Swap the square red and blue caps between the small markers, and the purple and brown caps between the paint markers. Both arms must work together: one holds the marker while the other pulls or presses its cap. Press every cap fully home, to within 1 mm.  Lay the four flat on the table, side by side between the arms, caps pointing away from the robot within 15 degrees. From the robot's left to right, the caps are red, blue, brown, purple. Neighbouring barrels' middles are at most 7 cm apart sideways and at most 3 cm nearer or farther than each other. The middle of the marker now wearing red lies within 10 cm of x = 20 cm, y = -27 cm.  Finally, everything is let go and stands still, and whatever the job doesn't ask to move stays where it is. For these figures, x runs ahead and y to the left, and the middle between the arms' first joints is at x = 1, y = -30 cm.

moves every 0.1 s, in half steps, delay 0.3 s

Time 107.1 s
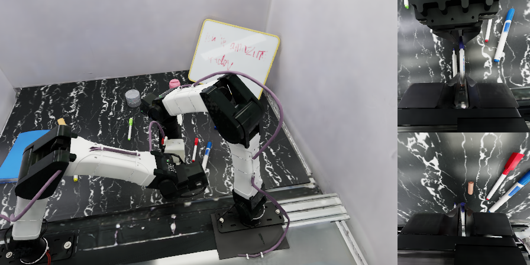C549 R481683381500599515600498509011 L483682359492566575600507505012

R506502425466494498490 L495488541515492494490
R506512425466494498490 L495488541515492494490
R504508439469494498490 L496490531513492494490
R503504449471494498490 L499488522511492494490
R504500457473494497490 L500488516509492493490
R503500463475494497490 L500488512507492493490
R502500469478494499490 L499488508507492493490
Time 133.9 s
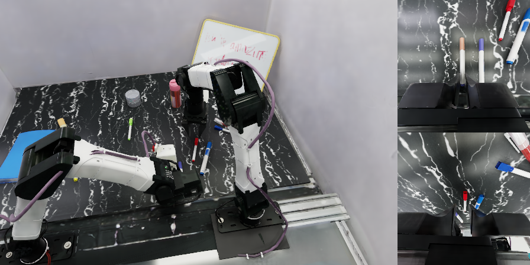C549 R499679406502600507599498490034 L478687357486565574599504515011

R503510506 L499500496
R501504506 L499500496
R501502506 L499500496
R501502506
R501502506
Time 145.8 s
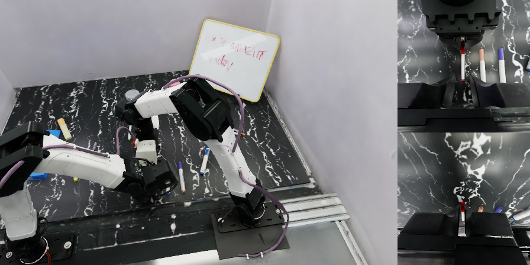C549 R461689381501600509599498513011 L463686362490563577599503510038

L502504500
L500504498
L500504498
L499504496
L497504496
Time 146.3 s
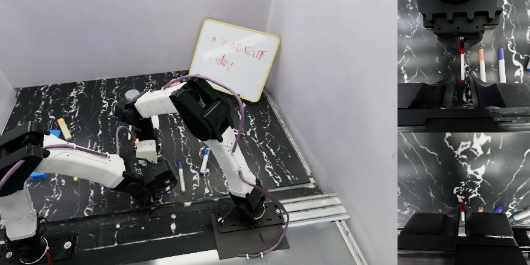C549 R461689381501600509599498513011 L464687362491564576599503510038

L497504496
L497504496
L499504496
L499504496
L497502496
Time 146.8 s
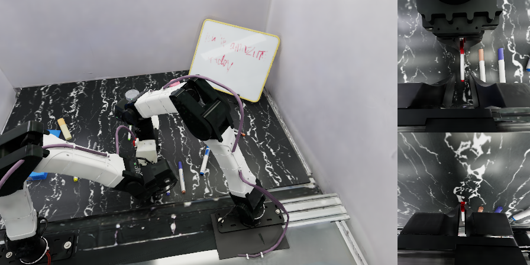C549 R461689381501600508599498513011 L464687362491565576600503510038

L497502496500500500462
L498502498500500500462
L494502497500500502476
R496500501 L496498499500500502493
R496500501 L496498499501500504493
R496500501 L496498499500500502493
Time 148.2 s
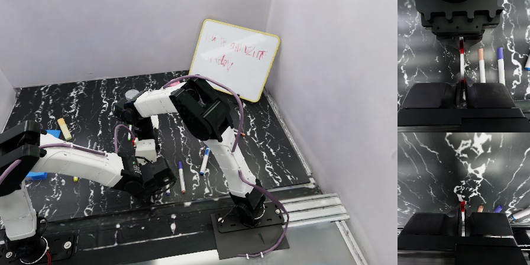C549 R460688381501600507599498513010 L463686361492566575600502509008

R503456536515502506491 L513456492503498494493
R501458552519502508491 L514460484501498492493
R499456571525500507491 L516462472499498492493
R499458585529502508491 L515468464495498491493
R501462583529502506491 L516472466495500493493
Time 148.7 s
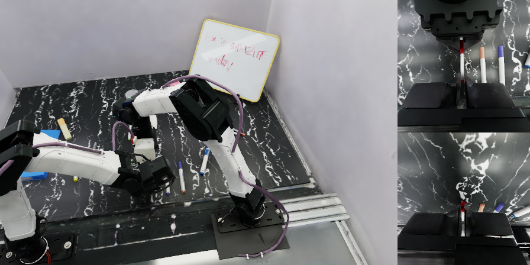C549 R460687380501600506599498513011 L463684360491568573600503509008

R504468560523500505491 L515472476499500492493
R505478526510498501491 L518466498509498493493
R505482507502496500491 L521464507517498492493
R506486499494496497491 L522464511521498493493
R505490493487496496491 L522464513526498495493
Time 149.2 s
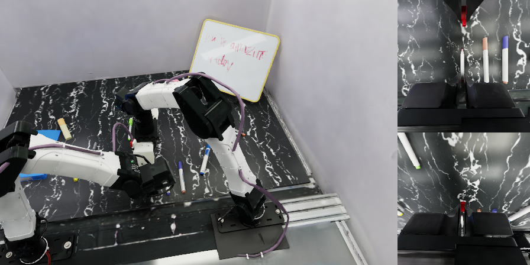C549 R459684389498599516599500511011 L462685355490573568599505509008

R508496487483496494491 L520464515524496495493
R513500478481496492491 L518466518524496495493
R515496480483496494491 L516472518522496495493
R514492484488498498491 L516480518520496495493
R513494488492498499491 L518486518519496493493
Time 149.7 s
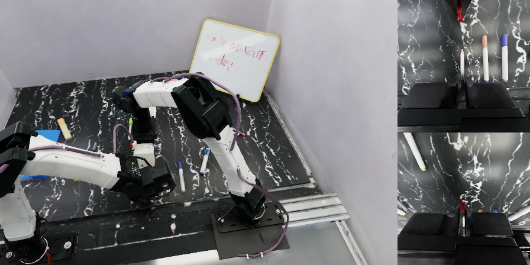C549 R458684390499599513599499511011 L462684354490572569600505508008

R513502492494498499491 L516490516519496493493
R513508492494498499491 L516492516519496493493
R513514492494498499491 L514496516520498495493
R513514492494498499491 L514492516520498495493
R515518492494498499491 L514492516520498495493
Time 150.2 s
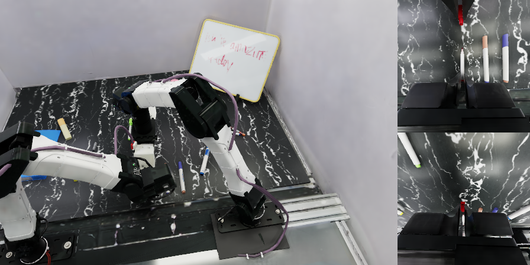C549 R458684389500599511599499512011 L462685354490571569599506508008

R515520492494498499491 L514492516518498496493
R515518492494498499491 L514492514518498496493
R513520492494498499491 L512492513516498498493
R513522492494498499491 L511492511514498498493
R513518492494498499491 L509490509514498498493
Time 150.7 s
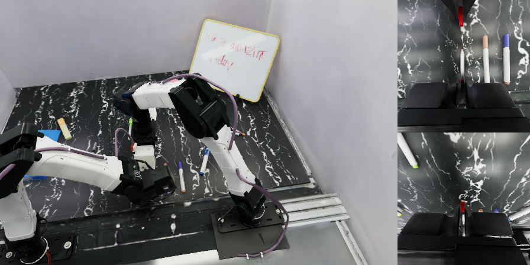C549 R458686389500599511599498512011 L462687355491570571600505509008

R515514492494498499491 L509490509514498498493
R513508492494498499491 L511490507512498498493
R515506492494498499491 L509490509512498496493
R515506492494498499491 L509490509510498497493
R515506492494498499491 L509492507507498495493
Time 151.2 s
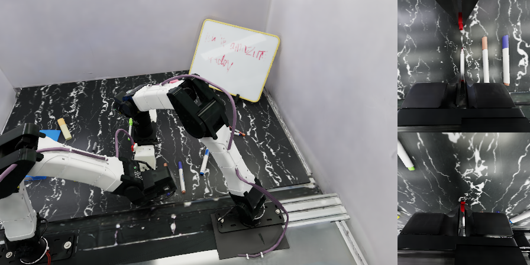C549 R458688389500599510599498512011 L463687355490569572599505509008

R513504492 L507492505506498497493
R507500495 L504492503
R506498497 L503492504
R506498497 L502494502
R506498497 L502494502
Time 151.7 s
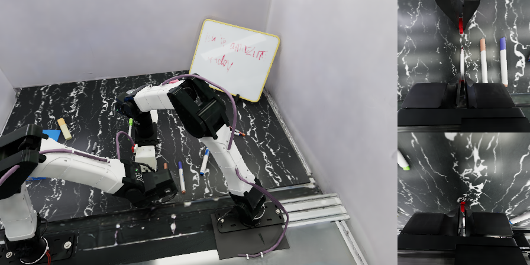C549 R459689388500600508599499512011 L463687356490566575599503510008

R506498497 L502494502
R506498497 L504494501
R506498497 L504494501
R506498497 L502496500
R504498497
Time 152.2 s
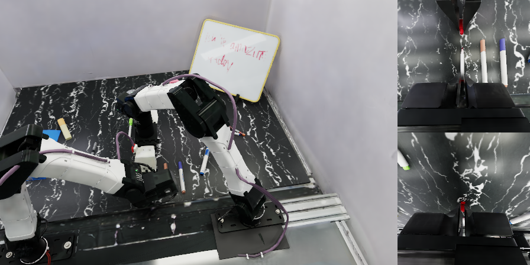C549 R459689388499600508599500512011 L463687356490565575599503510008

R504498499
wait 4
R502498500500500498521 L498500500500500500523
R502498500502500498521 L498500500500500500523
R502498500502500498519 L498500500500500500520
R496498503
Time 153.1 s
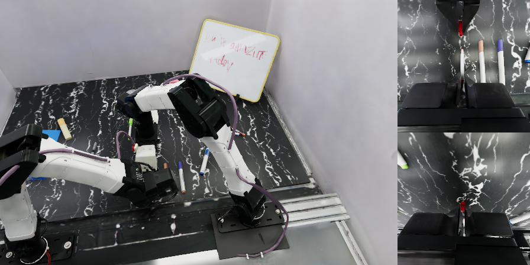C549 R459689388500600508599499512011 L464686356491565575599502510009

R495498505
R495498505
R497498506
R493484507505500505500 L498486498
R491472509507500507500 L498470498
R489452511510500513500 L500456500
R486430514512500517500 L502444502
R485424512510500517500 L506452501
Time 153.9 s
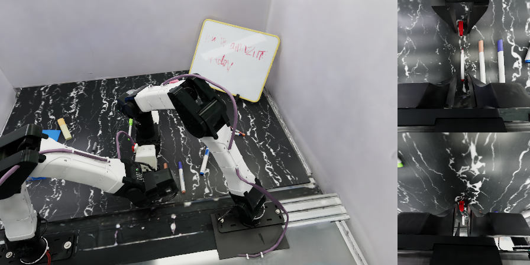C549 R460689387501600507599498512030 L464686356490565575599503510030

R489428510508500515500 L504470501
R493440509505498509500 L502486500
R495444511503498508500 L502492500
R505442520503492508500 L504490501
R516440526503488508500 L506490501
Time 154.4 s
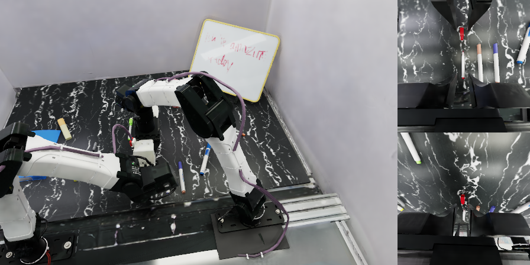C549 R460681388497599512599501512030 L464680356491565575599503510030

R533448534503480506500 L506490501
R541456539501472506500 L506494501
R552466544499464506500 L502496500
R561472546499456504500
R547474534497460506500
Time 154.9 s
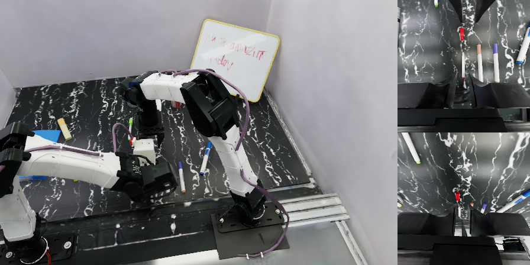C549 R465676391498599512599500517030 L464679356490565575599503510030

R548478530497456506500
R552482527495454507500
R546484524495458507500
R555490531495456507500
R559494533495454507500
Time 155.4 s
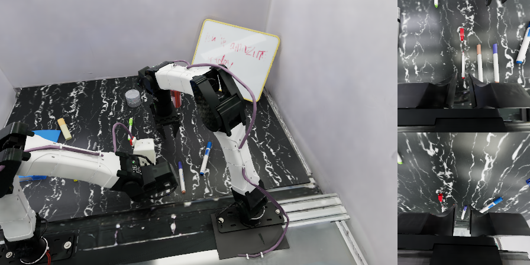C549 R478674400500599511593497536030 L464679356490565575599503510030

R548496526495456507500
R552498529495454509500
R553502533497452508500
R546504528497456510500
R551508536497456510500
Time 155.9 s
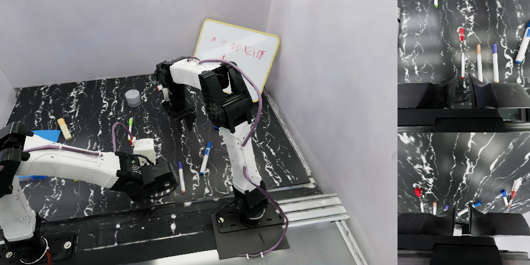C549 R491674407500600508583495555030 L464679356491565575599503510030

R550512540500452512500
R537512539500456514500
R539520539500456514500
R534522540500458514500
R529524537500460514500
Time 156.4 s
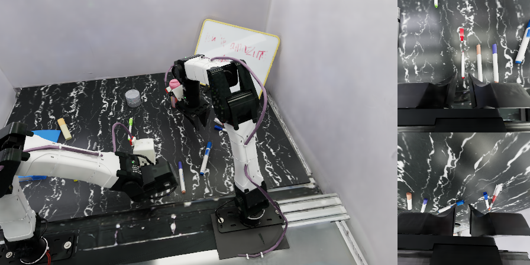C549 R505676413501600504568496573030 L464679356491565575599503510030

R514524528500470514500
R509526525500472514500
R503528522498476512500
R503528522498478512500
R503528520498482512500
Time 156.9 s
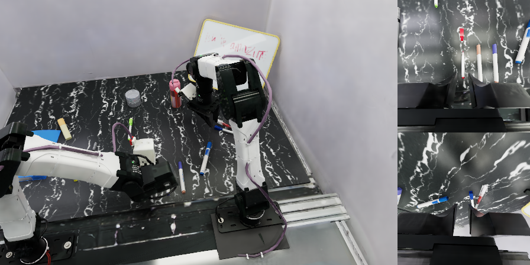C549 R515677419499600504553497585030 L464679356491565575599503510030

R500526518498484512500
R496524519498486514500
R496526517498486514500
R496528517496488513500
R494526515498490512500
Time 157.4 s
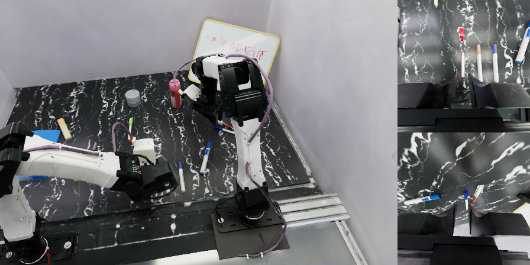C549 R520678421499600504543497590030 L464679356491565575599503510030

R487524512498492512500
R483518512498494514500
R481516511498496514500
R481518509498498514500
R481516509498500514500
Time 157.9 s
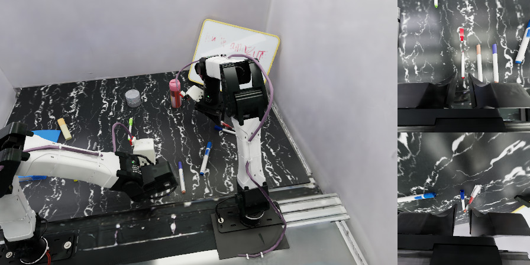C549 R522680423498600503539498592030 L464679356491565575599503510030

R479516509498500512500
R481514509500500512500
R485508508501500508500
R489500510503500506500
R495496507
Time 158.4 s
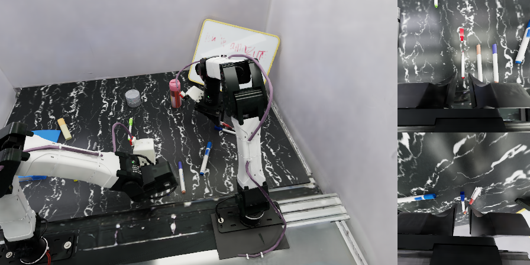C549 R521681423496600501538500592030 L464679356491565575599503510030

R499496504
R501496504
R501496504
R500496502
hold
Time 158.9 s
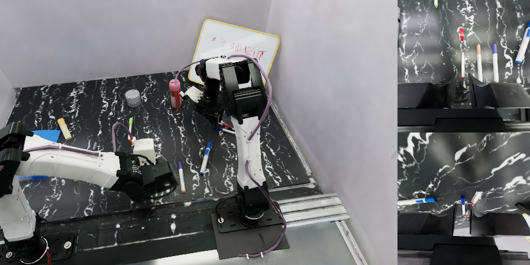C549 R520682423492600502538501593030 L464679356491565575599503510030

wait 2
R503510494500498500500
R505518491500496500500
R506524487
R506528485498494498500
R506526485
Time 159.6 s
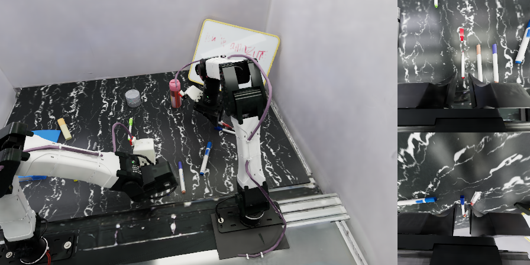C549 R519682424492600502538501593030 L464679356491565575599503510030

R505524489
R505524489
R504526487
R504528487
R504526487
